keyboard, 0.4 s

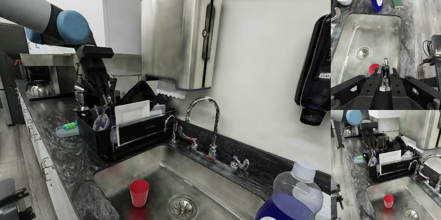R -195 137 537, 43 82 -39, -67 0 -74, 10. Camera 434, 1 29 96, 100 -4 0

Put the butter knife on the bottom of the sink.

> d36 r35 s33 x10
